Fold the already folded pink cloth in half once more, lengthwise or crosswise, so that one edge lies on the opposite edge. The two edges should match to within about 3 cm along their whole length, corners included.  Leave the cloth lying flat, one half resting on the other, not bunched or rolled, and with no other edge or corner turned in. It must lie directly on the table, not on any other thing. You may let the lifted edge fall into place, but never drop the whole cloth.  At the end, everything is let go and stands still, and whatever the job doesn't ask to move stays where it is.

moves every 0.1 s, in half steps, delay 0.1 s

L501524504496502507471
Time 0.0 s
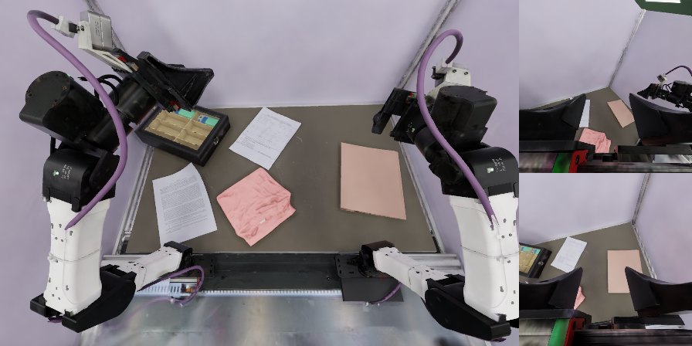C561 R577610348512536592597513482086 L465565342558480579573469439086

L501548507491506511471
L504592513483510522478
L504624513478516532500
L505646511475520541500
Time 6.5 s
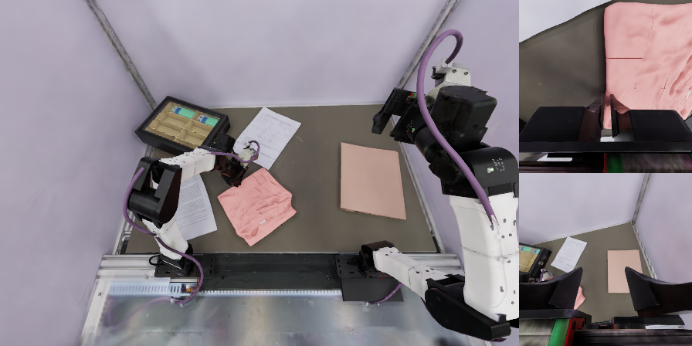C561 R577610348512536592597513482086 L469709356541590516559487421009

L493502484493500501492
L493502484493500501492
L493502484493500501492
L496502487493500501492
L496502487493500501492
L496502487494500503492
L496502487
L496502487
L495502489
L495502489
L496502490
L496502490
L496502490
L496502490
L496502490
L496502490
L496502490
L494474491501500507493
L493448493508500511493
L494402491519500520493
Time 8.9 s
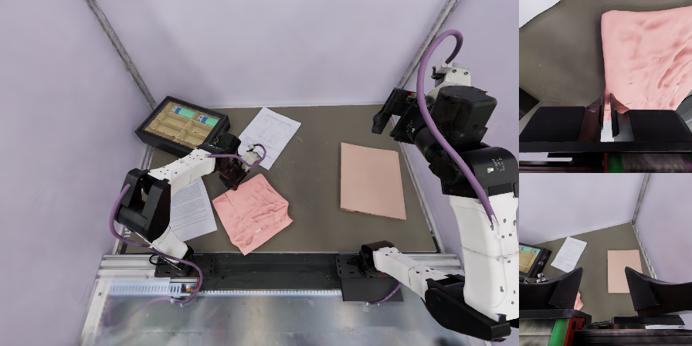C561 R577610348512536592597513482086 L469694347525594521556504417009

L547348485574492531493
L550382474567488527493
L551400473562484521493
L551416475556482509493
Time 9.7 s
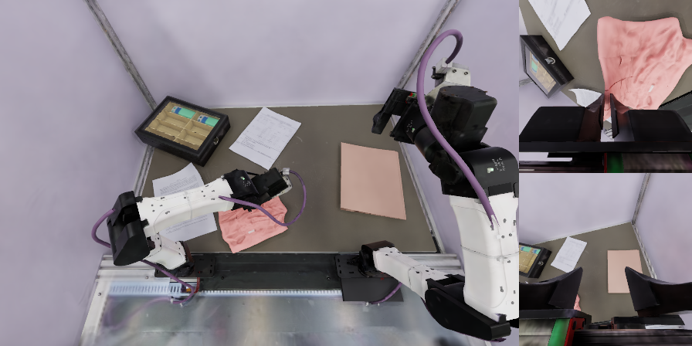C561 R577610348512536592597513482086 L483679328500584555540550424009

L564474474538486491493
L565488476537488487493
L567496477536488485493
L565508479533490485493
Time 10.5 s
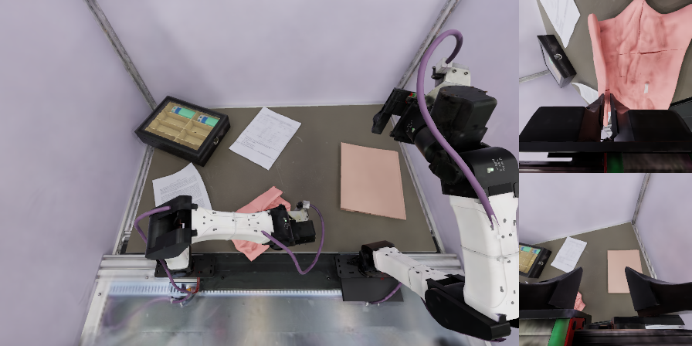C561 R577610348512536592597513482086 L492690315487571569531569435009

L551476509523494472493
L548464515519496471493
L548460518519496471493
L546462516517498472493
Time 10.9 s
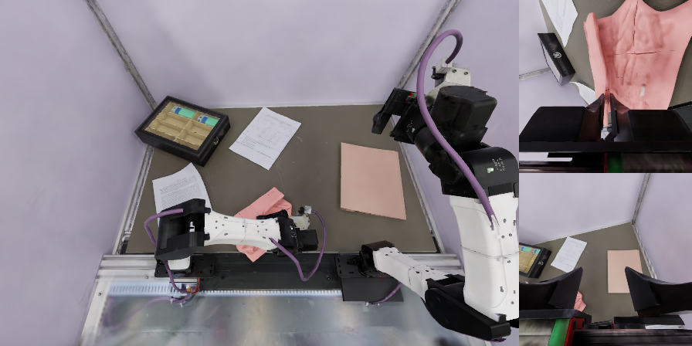C561 R577610348512536592597513482086 L492692314486569571533571437009

L546462516516498473493
L542466515516500476493
L532474510512500480493
L517482506507500487493
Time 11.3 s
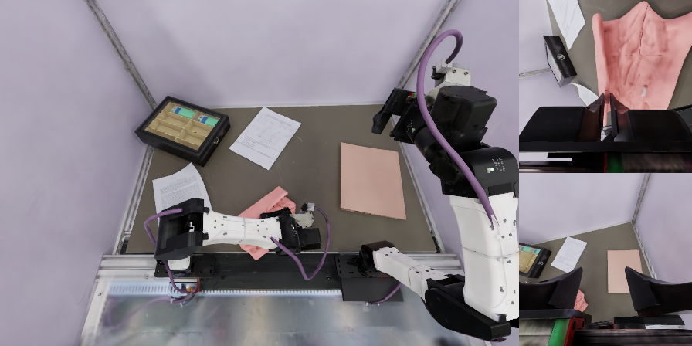C561 R577610348512536592597513482086 L497689315491566575539572442009

L508488503503500492493
L503490500
L500494500
hold
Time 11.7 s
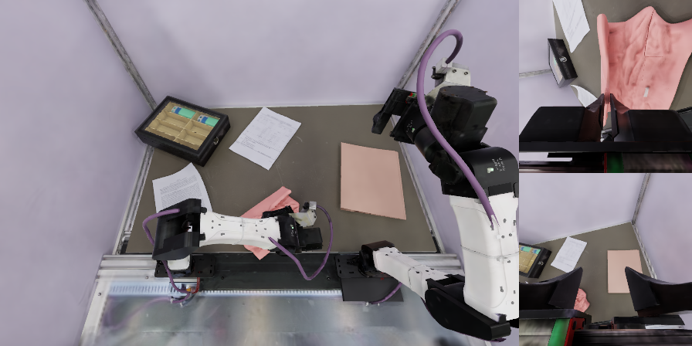C561 R577610348512536592597513482086 L498687316494564576542571443009

hold
L499504499
L499504499
L499504499
L499504499
L499504499
L499504499
L499504499
L491490508494500500493
L486476517492500497493
L471456536486500494493
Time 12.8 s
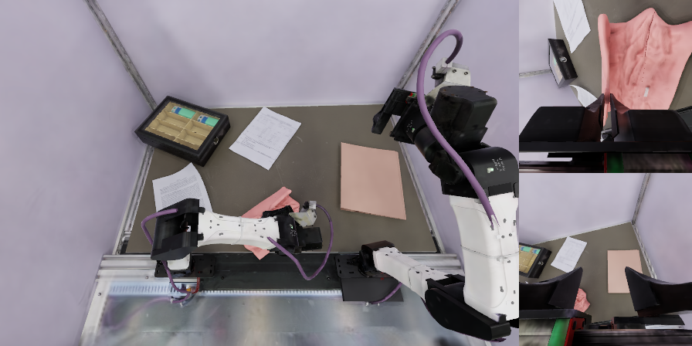C561 R577610348512536592597513482086 L498686316494565576542571443009

L457438553482502490493
L444440568478502488493
L441452571476506490493
L438474571476510495493
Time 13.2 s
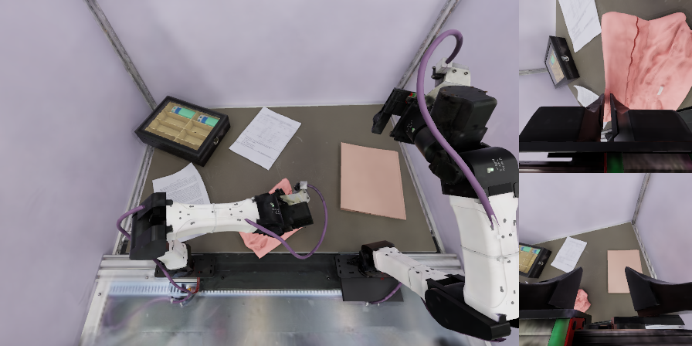C561 R577610348512536592597513482086 L492676325498569572551563441009

L439490572476512498493
L441504574475514497493
L443508577475516494493
L445516578475518491493
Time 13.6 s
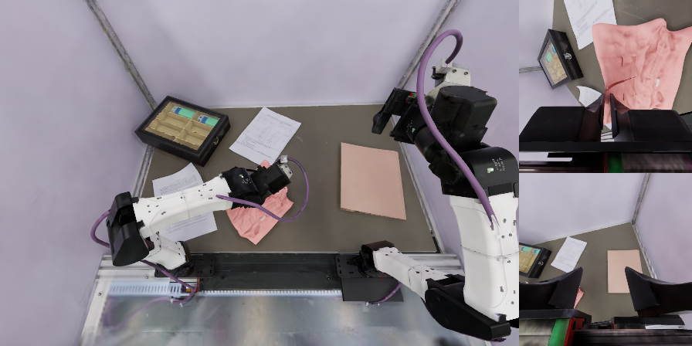C561 R577610348512536592597513482086 L479671339500576564556554437009

L451520578475518488493
L462526567476520487493
L473528559479520484493
L491526545483520486493
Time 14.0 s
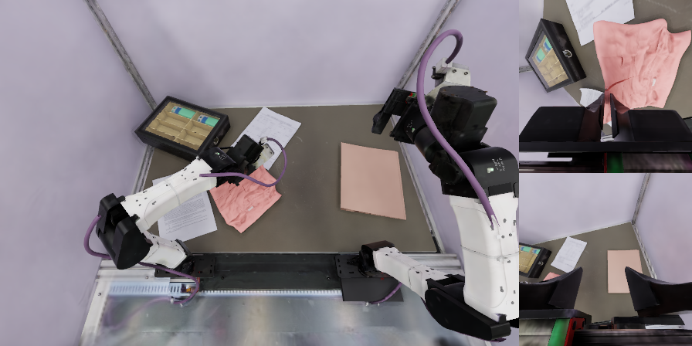C561 R577610348512536592597513482086 L469672350503583556558544432009

L501524538486520486493
L508522528489518488493
L512518524492516491493
L521508510497512494493
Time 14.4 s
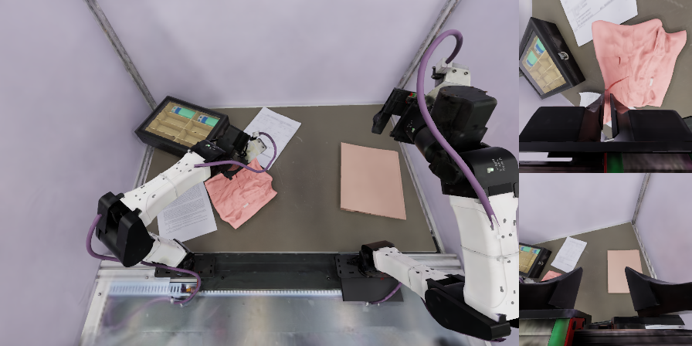C561 R577610348512536592597513482086 L466675354508586551558538427009

L528500501503510497493
L541490482510508502493
L550486468517508506493
L552484456520504509493
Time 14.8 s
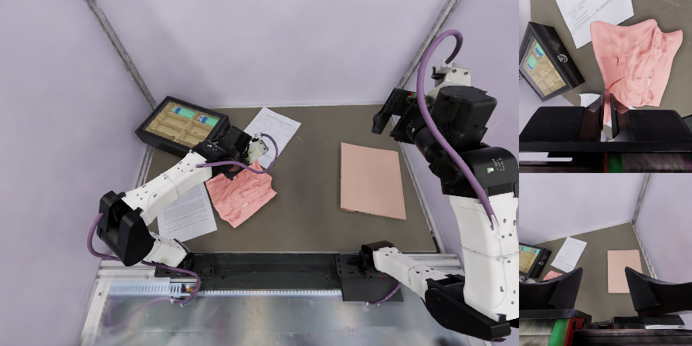C561 R577610348512536592597513482086 L470674351509585552553540425009

L543486450522500509493
L532498450521494510493
L526508447520492514493
L525518448520490514493
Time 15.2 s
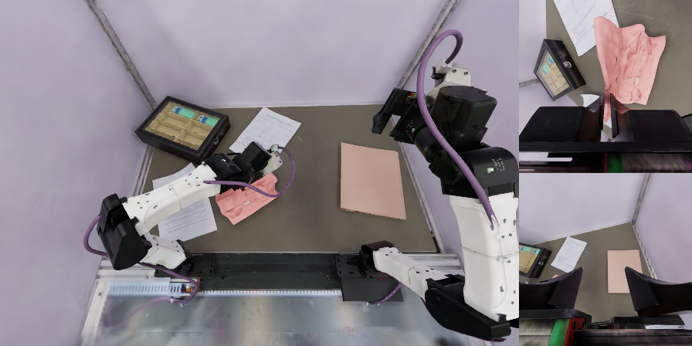C561 R577610348512536592597513482086 L479671343507579561548551428009

L524524450518490516493
L521538452518490516493
L518548455517490517493
L516556456515490519493
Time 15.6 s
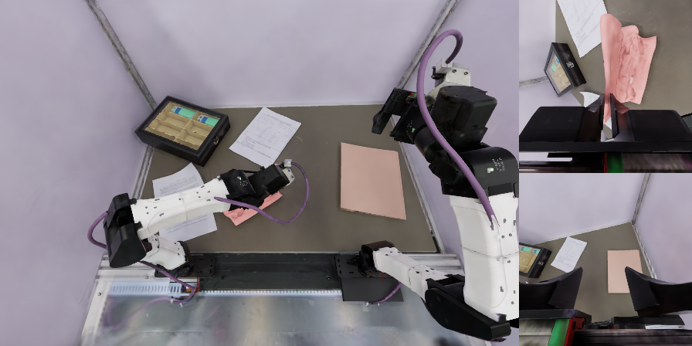C561 R577610348512536592597513482086 L486673334504573568545560434009

L516556459515490516493
L516560462515490516493
L513560462515490516493
L511562462515490516493
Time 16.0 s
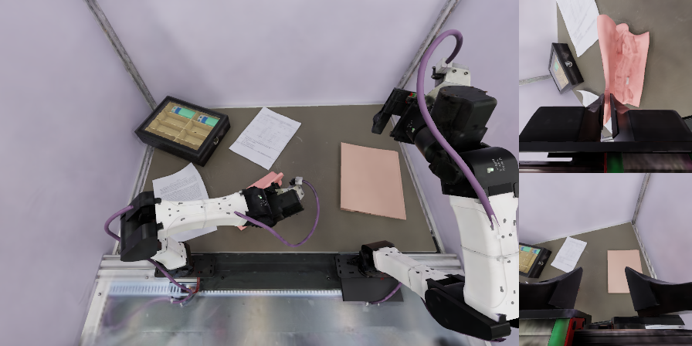C561 R577610348512536592597513482086 L491680327499568573542567438009

L511560462514492514493
L508550468514492512493
L505542473513494510493
L497526486511494509493
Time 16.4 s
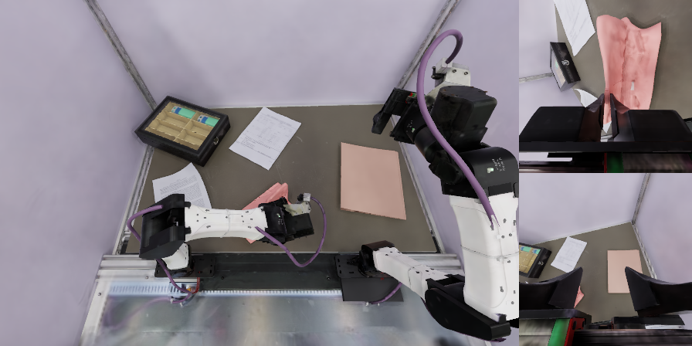C561 R577610348512536592597513482086 L495688321496564576539571442009

L493514496507494507493
L490504504506494506493
L490502504506496506493
L491502506504498507493
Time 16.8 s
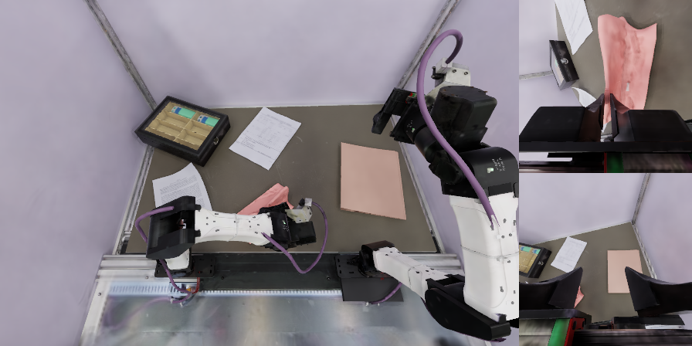C561 R577610348512536592597513482086 L495689320495563578541572444009

L491502506504498507493
L493502504501498507493
L494502503
L496500501
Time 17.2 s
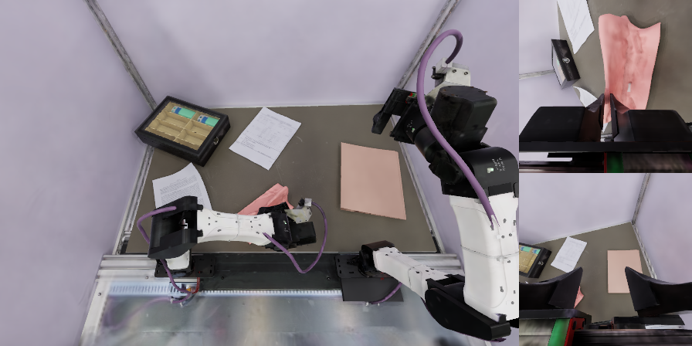C561 R577610348512536592597513482086 L495689320492562578539574446009

hold
hold
hold
hold
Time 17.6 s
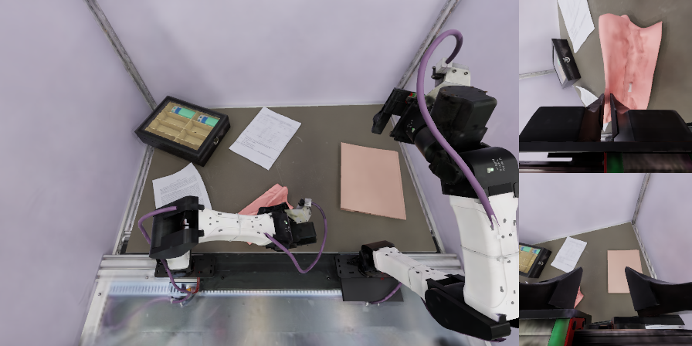C561 R577610348512536592597513482086 L494689320492562578539574446009

hold
L513514485501500499493
L525526471
L532546458
L538560450
L530564457497500494493
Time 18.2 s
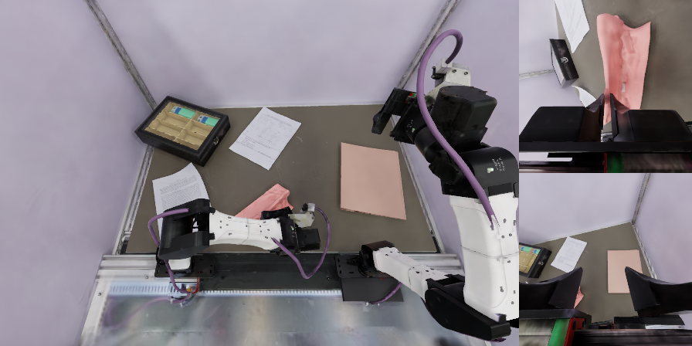C561 R577610348512536592597513482086 L498695316491561579537575446009

L523564466493498493493
L515554478492498489493
L513548482489498488493
L509538483490500490493
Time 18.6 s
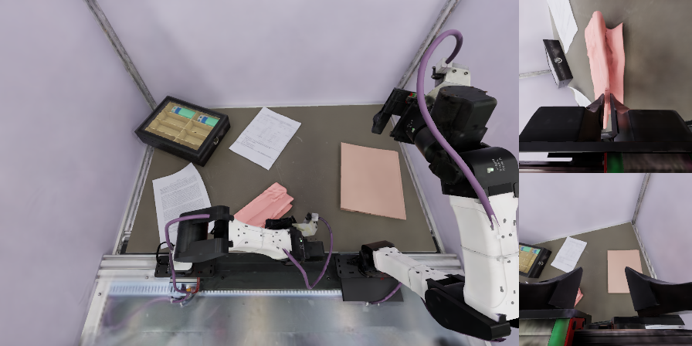C561 R577610348512536592597513482086 L501701313492561579539575446009

L503534483490500496493
L496530484490500498493
L493528484492500500493
L493526484492500500493
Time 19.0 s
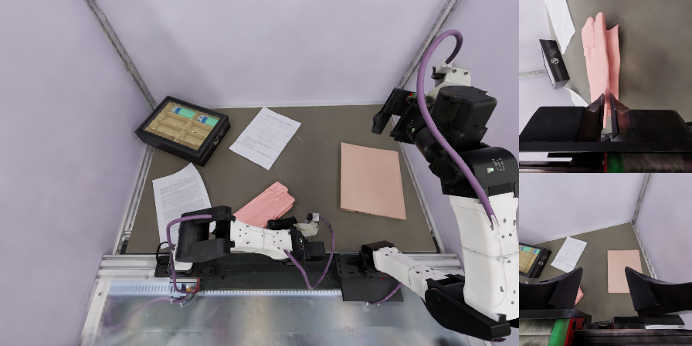C561 R577610348512536592597513482086 L502702313493562578541574446009

L493526484492500500493
L495522486492502500493
L495518489493502501493
L496510493
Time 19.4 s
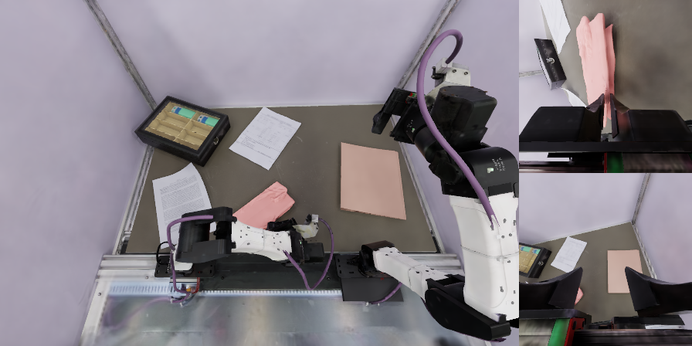C561 R577610348512536592597513482086 L501704312494564577541572444009

L499504496
hold
hold
hold
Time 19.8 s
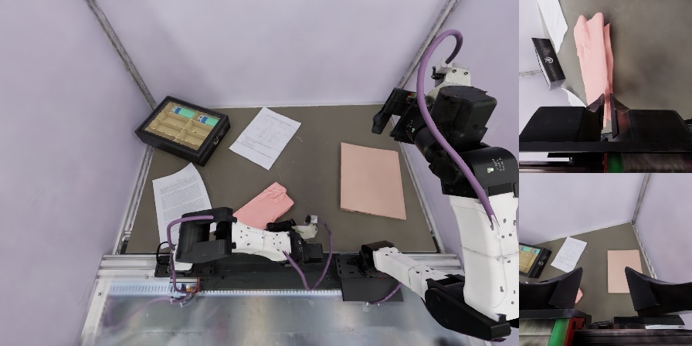C561 R577610348512536592597513482086 L501705311493565576541571443009

hold
hold
L501496501501500501540
L501494501501500501540
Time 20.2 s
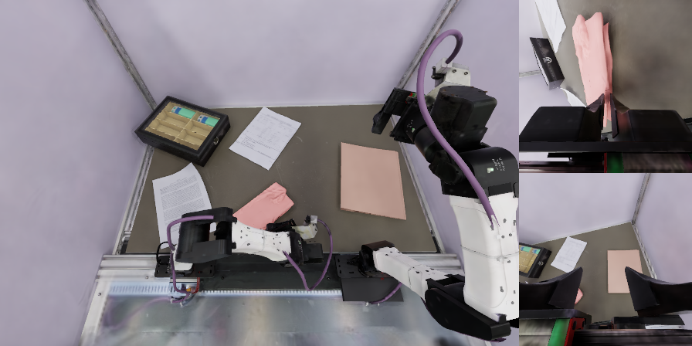C561 R577610348512536592597513482086 L501705311493565576541571443013

L504478496500500500540
L510460493500500497540
L516424488492500491537
L526388483486498483525
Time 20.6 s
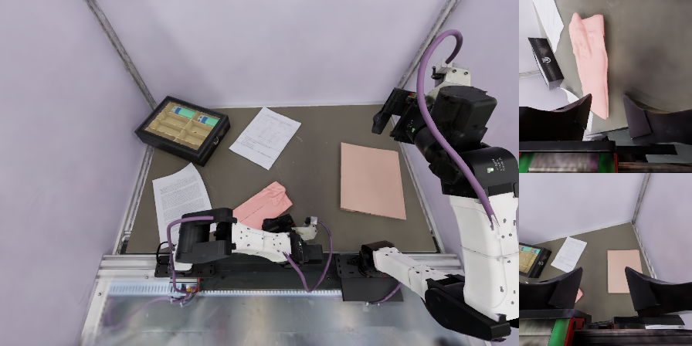C561 R577610348512536592597513482086 L501704310493566575539571442072

L527368479471498470500
L517350483464498465500
L504364490464498468500
L496386499465498475500
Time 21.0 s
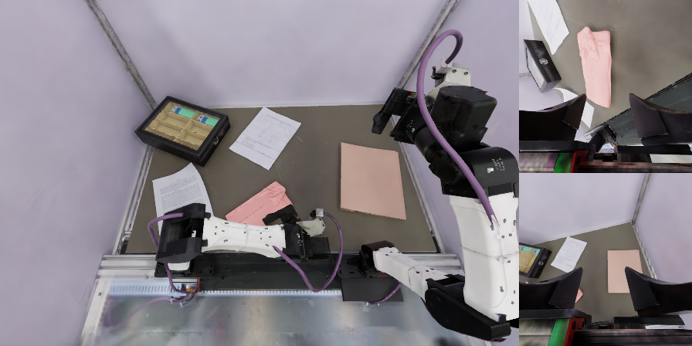C561 R577610348512536592597513482086 L506685306505577564551553432085

L491430503475500488500
L490464504484502498500
L493478504493502501500
L497478506
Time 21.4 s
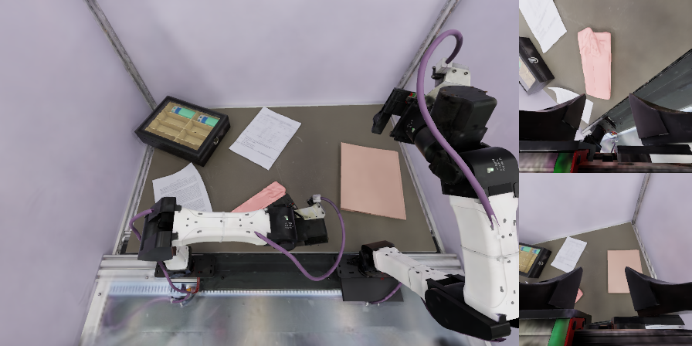C561 R577610348512536592597513482086 L505680305508583555553543427085

L500476511
L501476513
L503476511
L501482510
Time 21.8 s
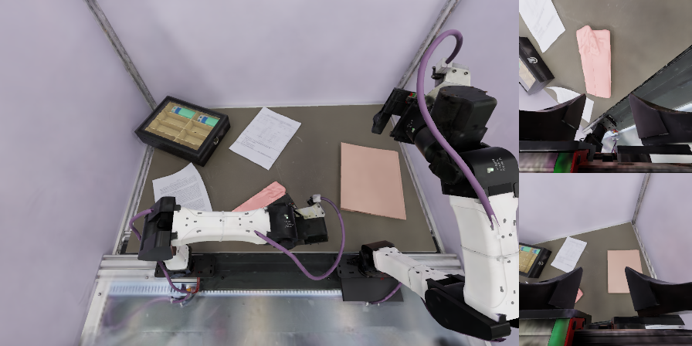C561 R577610348512536592597513482086 L505678306508584554552543427085

L500486506
L500490503
L500494503
hold
